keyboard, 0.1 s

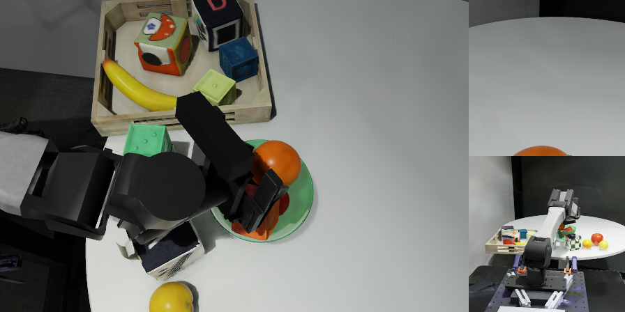R 36 438 185, 79 30 54, 58 -7 -81, 74. Camera 543, -1 90 43, 100 1 0

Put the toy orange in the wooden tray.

> d2 f1 w2 x1
